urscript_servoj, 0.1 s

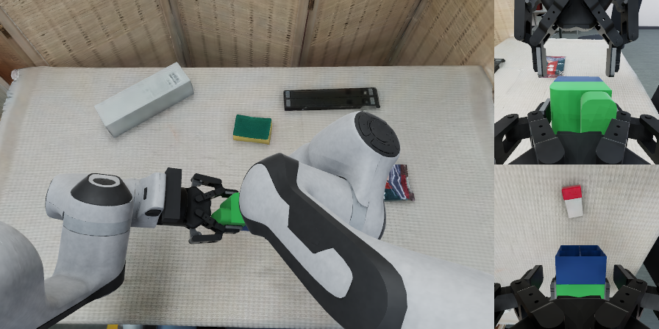R joints 20 -6 0 -144 39 139 33, 427 -23 188, -2 43 -90, -100 -4 0, 85. L joints 20 6 -24 -146 -81 117 103, 422 26 168, 3 -91 -42, -100 -4 1, 59. Camera 234 -12 857, 39 2 -92, 1 -100 -2
servoj([0.3506, -0.0970, 0.0074, -2.5077, 0.6795, 2.4341, 0.5839]) # right
rq_move(0) # right
servoj([0.3427, 0.1018, -0.4182, -2.5440, -1.4166, 2.0406, 1.7898]) # left
rq_move(77) # left

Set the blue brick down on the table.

servoj([0.3780, -0.0177, 0.0284, -2.5133, 0.7437, 2.5173, 0.5413]) # right
rq_move(196) # left
